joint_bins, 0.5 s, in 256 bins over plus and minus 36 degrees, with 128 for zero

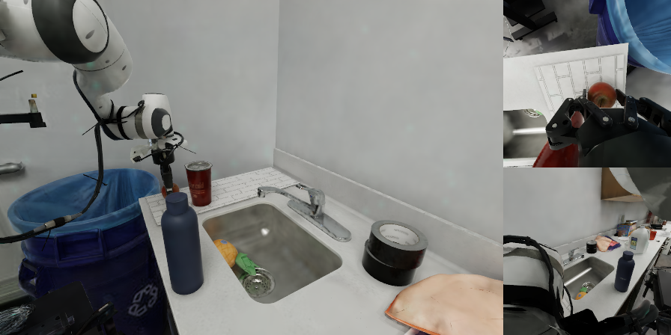R joints 35 45 8 -90 -8 134 67, 523 460 37, -1 -1 -100, 35 94 -1, 69. Camera 173 -342 447, 65 67 -36, 71 -70 -1

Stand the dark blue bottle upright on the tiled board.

125 110 131 122 130 116 125 254
